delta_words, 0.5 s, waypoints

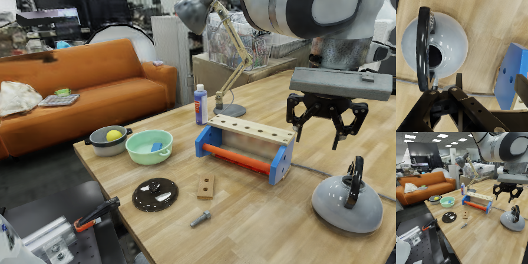R 242 276 442, 1 100 5, -87 -2 49, 67. Camera 446, -2 48 88, 100 5 0

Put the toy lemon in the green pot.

R left 194 down 18 away 89 tipaway 5 ccw 5 tipright 2 open 1
